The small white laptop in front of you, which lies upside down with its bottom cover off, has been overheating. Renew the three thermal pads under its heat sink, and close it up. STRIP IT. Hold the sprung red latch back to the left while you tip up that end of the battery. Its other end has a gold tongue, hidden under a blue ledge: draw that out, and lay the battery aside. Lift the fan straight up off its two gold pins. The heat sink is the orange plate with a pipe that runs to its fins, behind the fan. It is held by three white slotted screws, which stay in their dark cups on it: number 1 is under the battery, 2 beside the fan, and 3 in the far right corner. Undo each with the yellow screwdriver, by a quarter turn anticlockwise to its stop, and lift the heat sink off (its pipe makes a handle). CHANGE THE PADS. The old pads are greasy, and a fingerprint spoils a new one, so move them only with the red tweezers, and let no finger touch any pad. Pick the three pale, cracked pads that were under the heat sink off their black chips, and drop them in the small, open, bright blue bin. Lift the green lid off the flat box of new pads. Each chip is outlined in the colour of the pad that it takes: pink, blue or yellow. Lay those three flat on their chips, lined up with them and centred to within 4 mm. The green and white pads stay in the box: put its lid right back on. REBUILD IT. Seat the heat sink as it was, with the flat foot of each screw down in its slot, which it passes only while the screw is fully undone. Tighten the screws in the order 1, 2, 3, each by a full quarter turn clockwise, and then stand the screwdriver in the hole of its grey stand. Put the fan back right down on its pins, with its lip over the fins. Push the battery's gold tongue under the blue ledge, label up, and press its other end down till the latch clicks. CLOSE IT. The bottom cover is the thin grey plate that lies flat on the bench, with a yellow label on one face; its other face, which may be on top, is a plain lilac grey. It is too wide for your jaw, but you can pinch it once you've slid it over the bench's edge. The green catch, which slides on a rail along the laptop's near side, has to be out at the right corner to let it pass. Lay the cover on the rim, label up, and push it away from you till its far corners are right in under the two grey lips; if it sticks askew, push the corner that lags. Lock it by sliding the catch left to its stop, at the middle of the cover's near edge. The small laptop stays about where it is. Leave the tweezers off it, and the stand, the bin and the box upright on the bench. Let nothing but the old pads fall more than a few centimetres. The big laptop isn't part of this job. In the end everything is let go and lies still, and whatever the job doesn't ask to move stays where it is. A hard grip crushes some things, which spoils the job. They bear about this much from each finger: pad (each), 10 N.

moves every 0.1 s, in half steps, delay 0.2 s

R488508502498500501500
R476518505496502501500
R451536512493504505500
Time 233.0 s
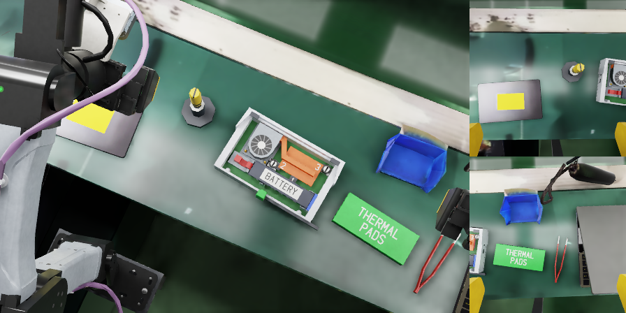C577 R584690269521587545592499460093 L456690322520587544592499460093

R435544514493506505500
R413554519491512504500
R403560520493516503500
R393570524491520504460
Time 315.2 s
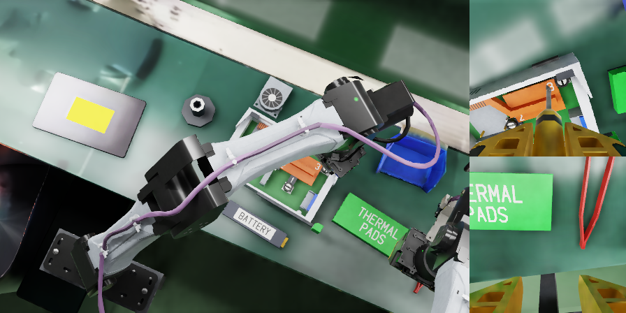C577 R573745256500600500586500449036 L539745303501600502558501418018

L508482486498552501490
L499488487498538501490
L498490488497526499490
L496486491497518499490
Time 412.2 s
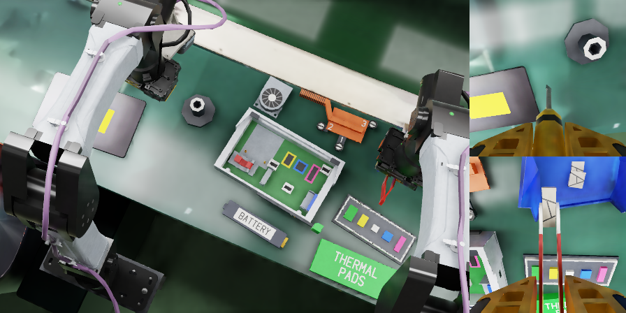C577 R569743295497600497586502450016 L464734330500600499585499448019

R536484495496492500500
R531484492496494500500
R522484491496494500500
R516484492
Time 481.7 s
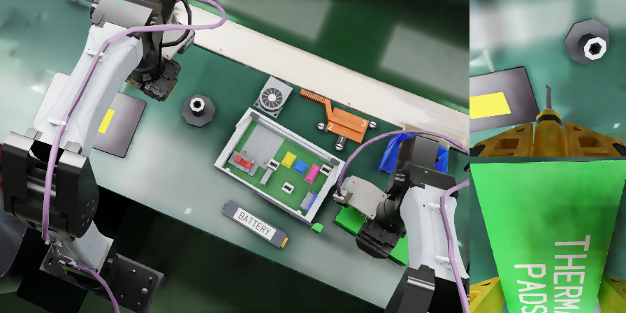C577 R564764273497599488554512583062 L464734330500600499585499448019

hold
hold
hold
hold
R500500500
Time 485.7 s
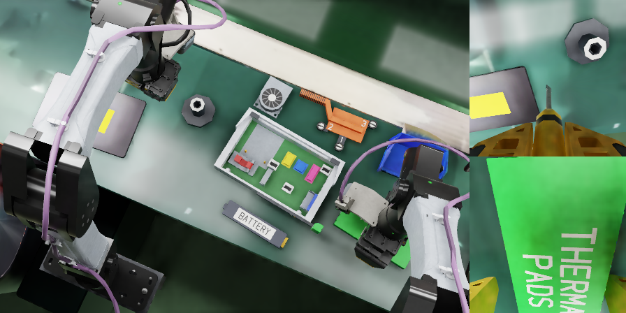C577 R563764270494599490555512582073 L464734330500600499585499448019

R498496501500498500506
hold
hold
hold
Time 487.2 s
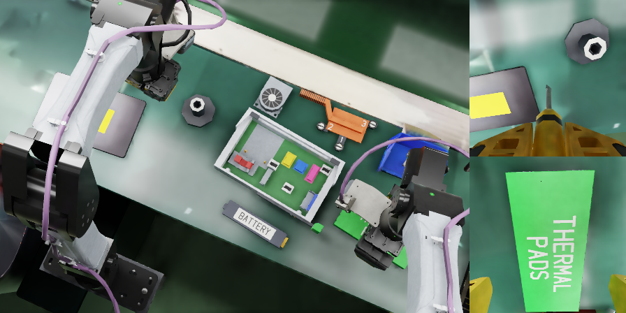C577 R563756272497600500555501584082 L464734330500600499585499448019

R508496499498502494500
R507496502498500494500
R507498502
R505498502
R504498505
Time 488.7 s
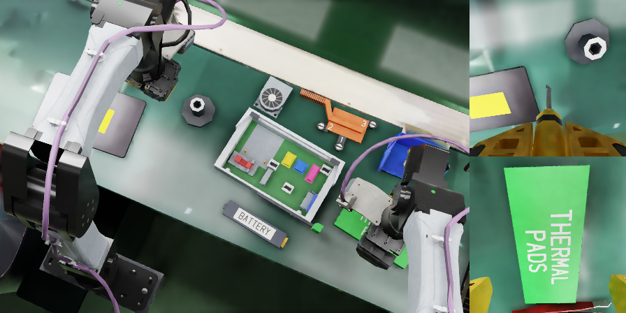C577 R564752273499600499555501583082 L464734330500600499585499448019

R476446571500492504500
R467478597497488508500
R463508609493488509500
R461518609491488510500
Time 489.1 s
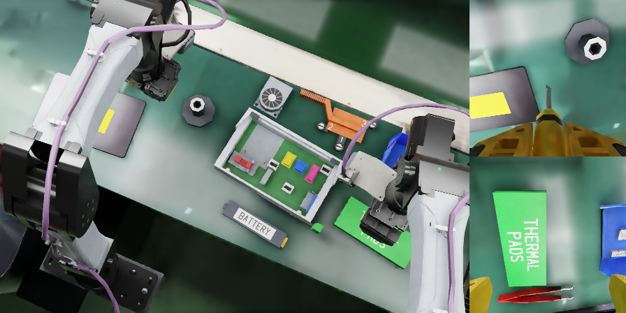C577 R562739286501600505551495586082 L464734330500600499585499448019

R461516609495490510500
R462512602498490511495
R465512593497492514495
R464518580495492515495
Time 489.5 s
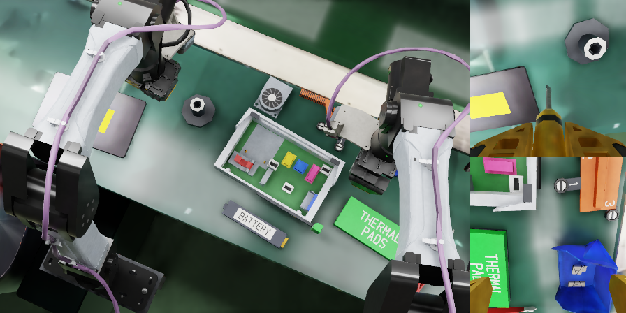C577 R558740304500600504545496589081 L464734330500600499585499448019

R465526571492492514495
R468544551492492512495
R470556539492492512495
R478568521492494512495
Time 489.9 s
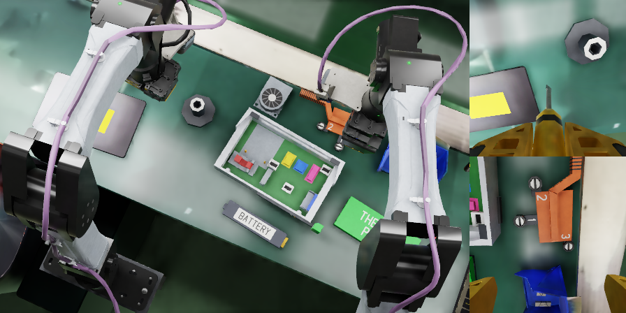C577 R554741321498600507541495591073 L464734330500600499585499448019

R482572515494496511495
R487568511497496510495
R487568511499496509495
R487566509499496509495
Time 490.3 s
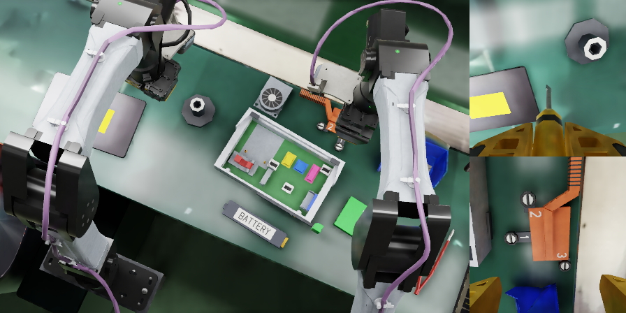C577 R552747323496600503540499592066 L464734330500600499585499448019

R487562509499496509495
R489554511499496509495
R488548509499496509495
R488544507499496509495
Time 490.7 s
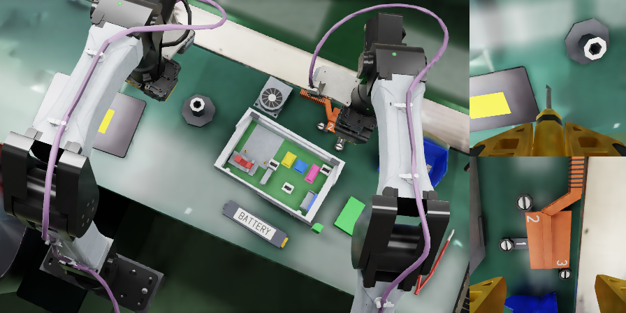C577 R552751323496600503540499592059 L464734330500600499585499448019

R487540505499498509495
R486540503497498510495
R488540502497496510495
R490534502498496507495
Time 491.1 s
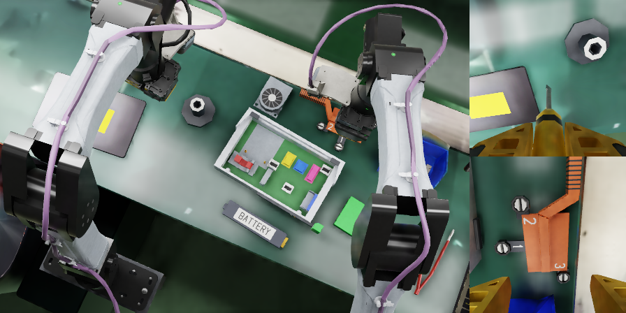C577 R552752324496600503540498592052 L464734330500600499585499448019

R494524500500498504495
R497508503501498504495
R500498504503498501495
R501496504500500500495
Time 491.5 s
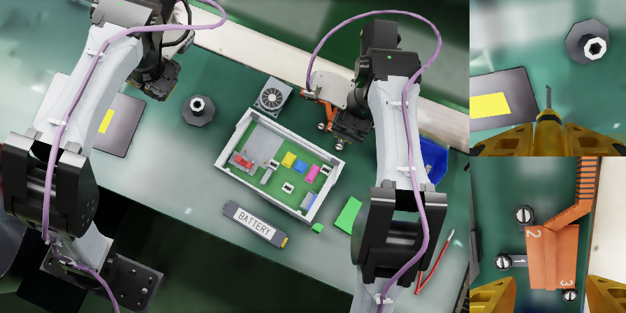C577 R551756324493600502539501592045 L464734330500600499585499448019

R503498501500500500495
R503496501500500500495
R503494501500500500495
R503494501502500499495
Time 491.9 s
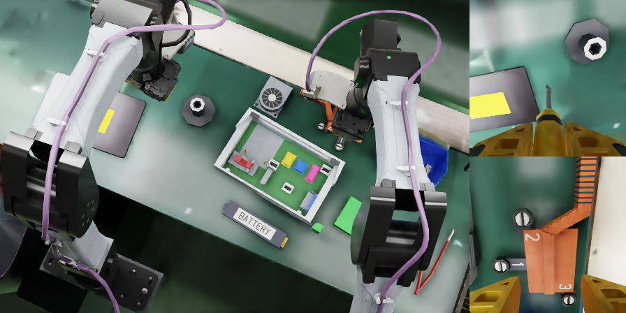C577 R551757324492600502539501592038 L464734330500600499585499448019

R503494501502500499495
R503494501502500499495
R503494501502502499495
R501494502500500500495
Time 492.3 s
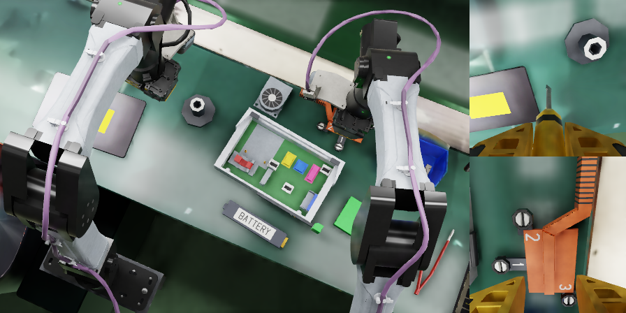C577 R551757324492600502538501592031 L464734330500600499585499448019

R501494502500500500495
R501494502
hold
R500500496
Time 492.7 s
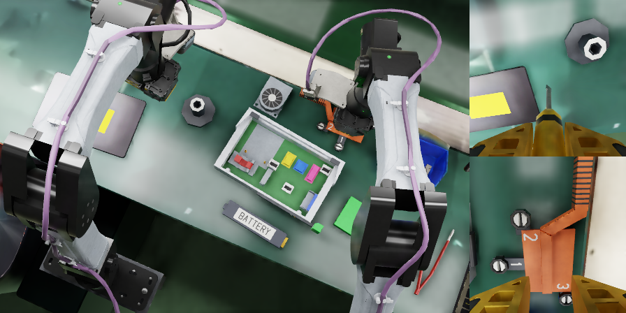C577 R551756325492600503538500592025 L464734330500600499585499448019

R500500496
R498512494
R497526493497502499500
R497534493
R497540493
R499538496
R498536501
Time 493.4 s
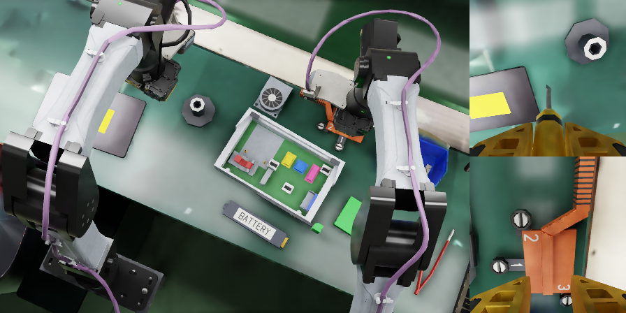C577 R551757324492600502538501592025 L464734330500600499585499448019

R498536501
R500536500
R500536500
R499536498
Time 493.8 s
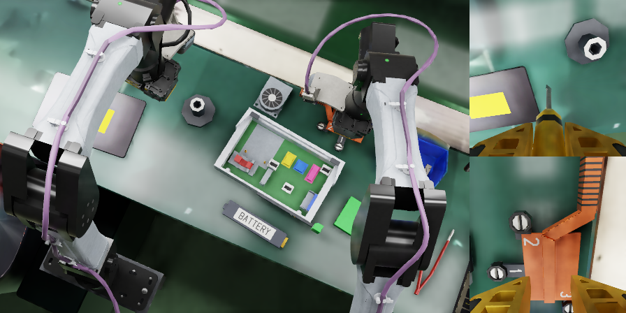C577 R551760324492600503538501592025 L464734330500600499585499448019

R499534496
R499530496
R499526498
R499524498
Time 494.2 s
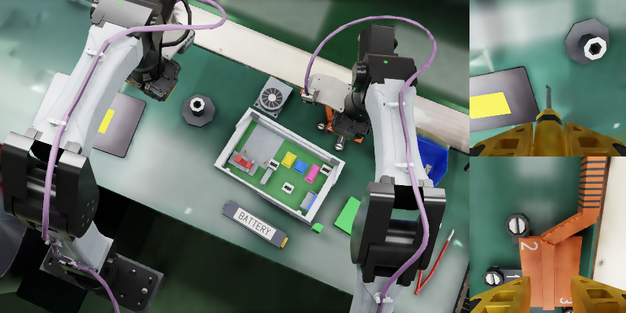C577 R551761324492600503538500592025 L464734330500600499585499448019

R499524496
R499524496
R499520496
R499514498
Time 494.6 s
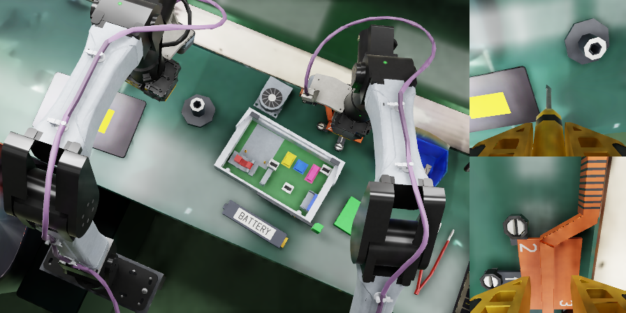C577 R551763324492600503538500592025 L464734330500600499585499448019

R499506503
hold
hold
hold
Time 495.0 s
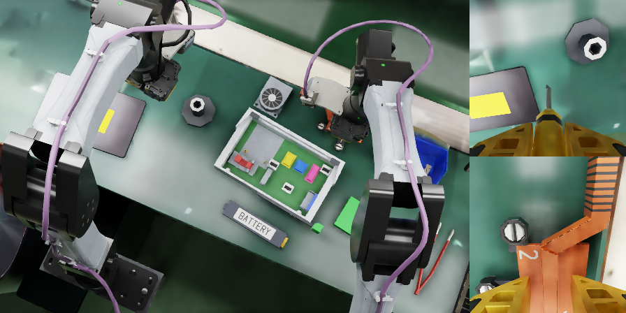C577 R550764324492600503539501592025 L464734330500600499585499448019

hold
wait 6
R502498499500500500495
R502498499500500500495
R502498499500500500495
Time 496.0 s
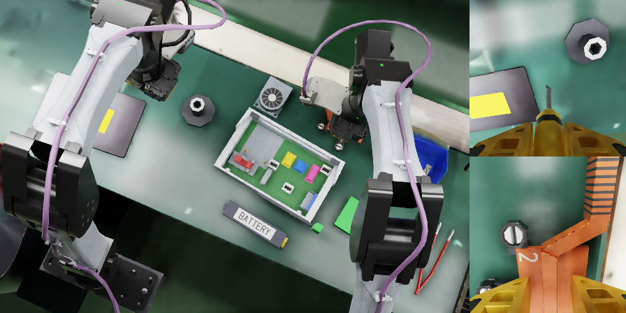C577 R550765324492600503539501592022 L464734330500600499585499448019

R502498499500500500495
R502498499500500500495
R502498499500500500495
R502498499500500500495
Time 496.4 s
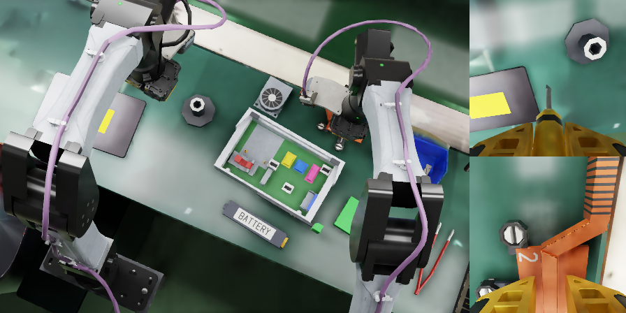C577 R550765324492600503539501592016 L464734330500600499585499448019

R502498499500500500495
R502498499500500500495
hold
hold
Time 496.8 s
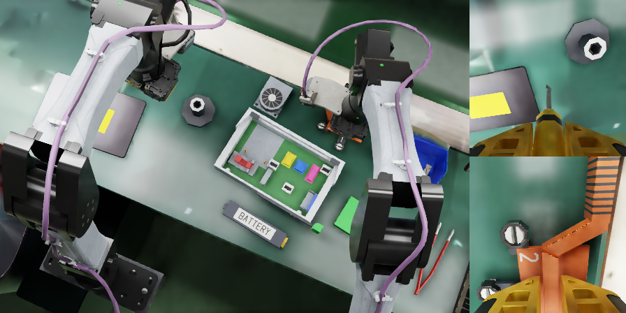C577 R550765324492600503539501592010 L464734330500600499585499448019

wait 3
R499490498
R499482498
R499476498
R499468498
R500470500
R501470502
R500472506
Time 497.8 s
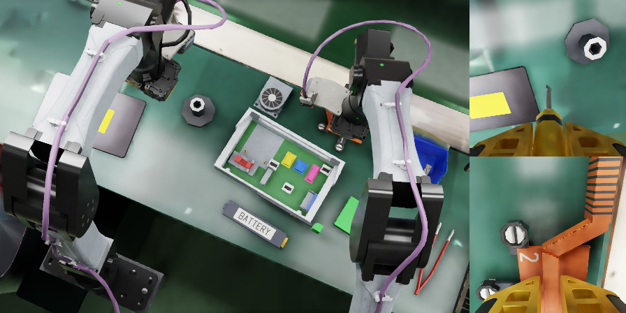C577 R550764323492600501539502592010 L464734330500600499585499448019

R500474506
R500474506
R499476509
R499478509
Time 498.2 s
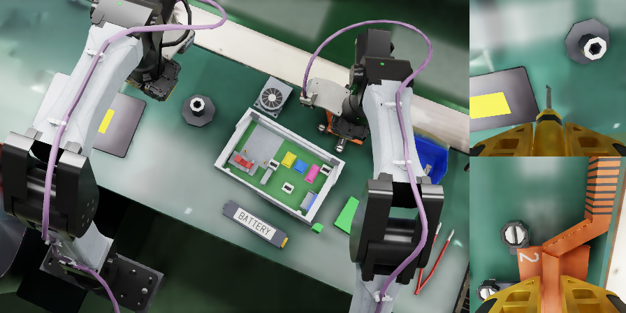C577 R550764323492600500539503592010 L464734330500600499585499448019

R500482506
R501486502
R500490500
R498490501
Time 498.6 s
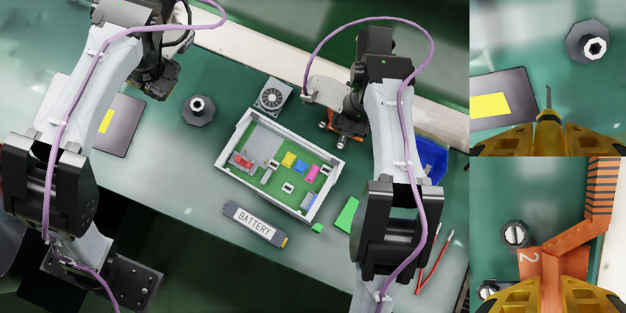C577 R550762324492600501539502592010 L464734330500600499585499448019

R499490503
R501490502
R501490502
R499492503
R499492503
R501492502
R501494502
hold
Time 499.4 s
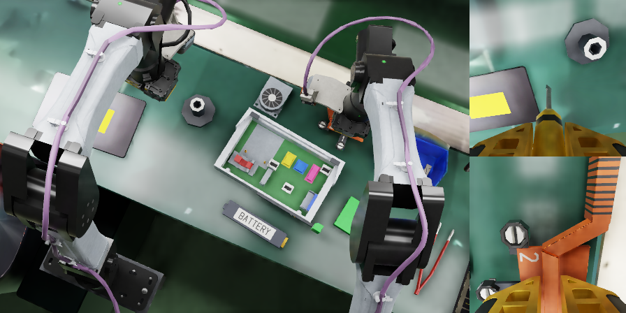C577 R550761324492600502539501592010 L464734330500600499585499448019

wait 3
R500492500
R500482500
R500470500
R498462501
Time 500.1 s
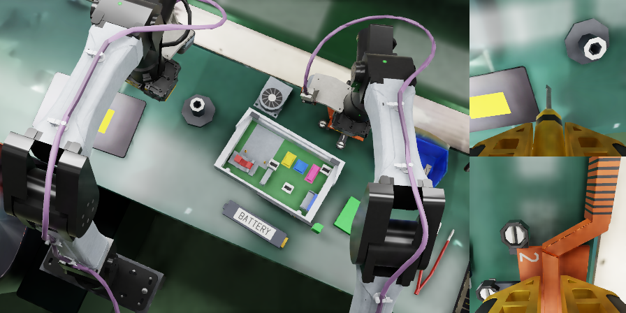C577 R550760324492600502539501592010 L464734330500600499585499448019

R497444499
R499430496
R490416485498502501500
R481412473498504501500
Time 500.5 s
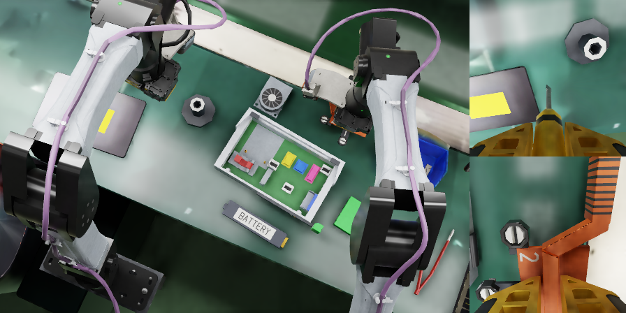C577 R550753325492600503539500592010 L464734330500600499585499448019

R456432446494508502500
R432454430494512500500
R418482420494514500500
R418506420492516501500
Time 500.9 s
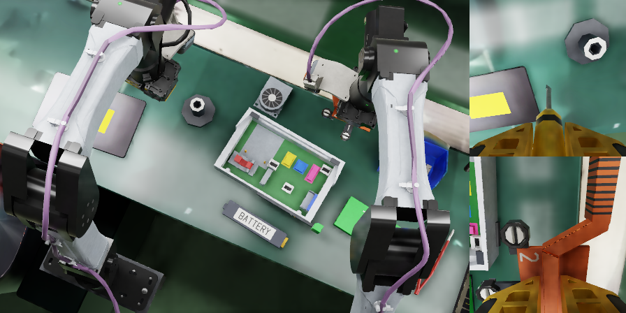C577 R546739320492600506541498591010 L464734330500600499585499448019

R433520442496518500500
R446526459500520500500
R456534474504520499500
R460538481506518498500
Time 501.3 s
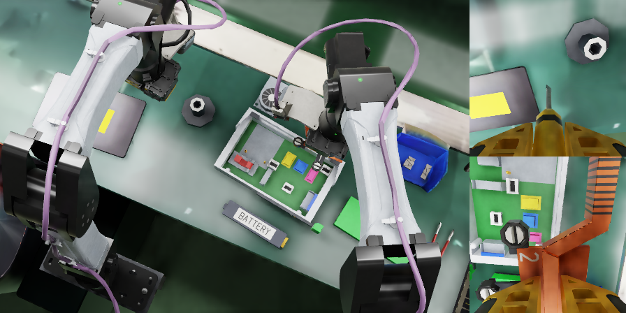C577 R534738306492600500545503589010 L464734330500600499585499448019

R470546490506514498500
R478552498506512500500
R487558505506510500500
R491562510506508500500
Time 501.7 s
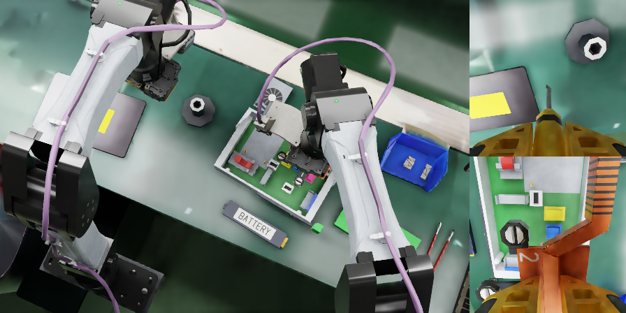C577 R528742301492600500549504587010 L464734330500600499585499448019

R492558514508504499500
R493554516508504499500
R494548513506502498500
R496544512
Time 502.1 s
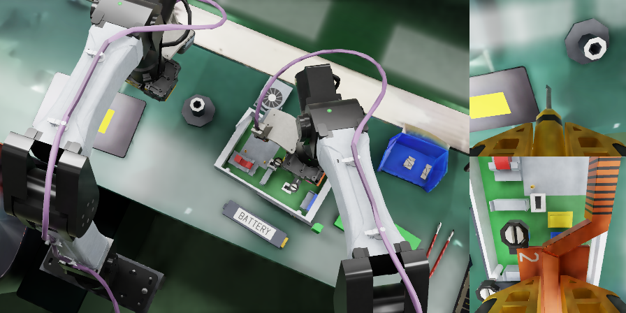C577 R528749301492600501551503586010 L464734330500600499585499448019

R497536510
R498534505
R498532505
R497532503
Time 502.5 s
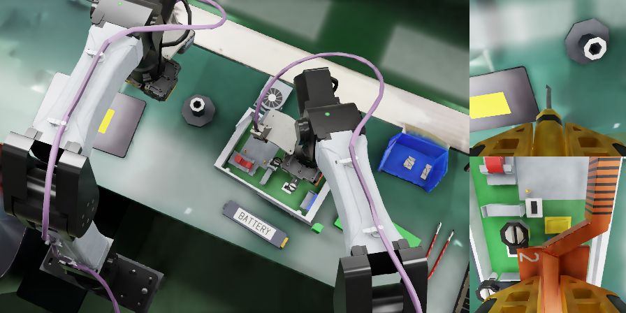C577 R528750301492600503551501586010 L464734330500600499585499448019

R498532501
R498528501
R499524503
R499518503
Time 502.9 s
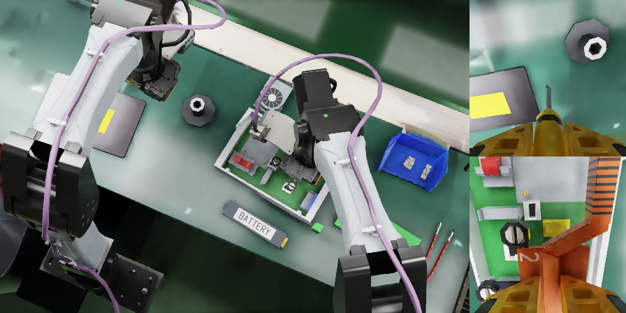C577 R527752302493600504551500586010 L464734330500600499585499448019

R500516500
R501512497
R500506496
hold
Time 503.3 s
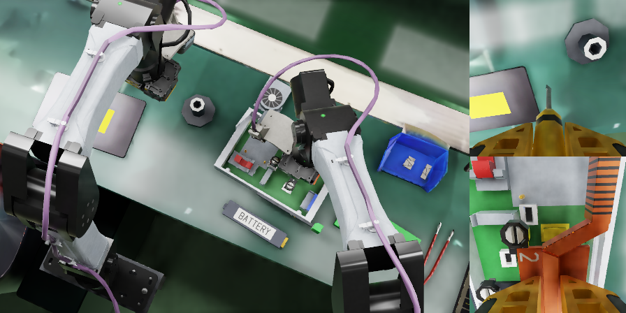C577 R527754302493600504552500585010 L464734330500600499585499448019

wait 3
R498508501
R497518503501500502500
R497524503
R498526505
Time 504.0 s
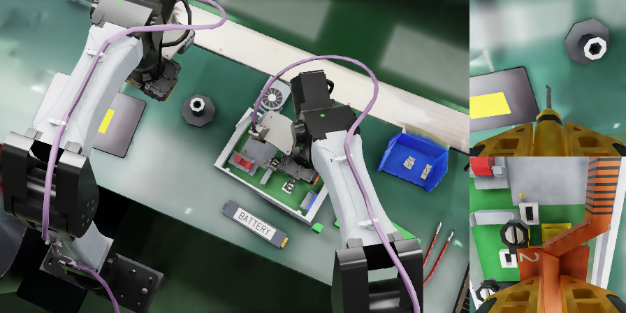C577 R527755302493600503552501585010 L464734330500600499585499448019

R497520510
R499512513
R500506511
R501502508
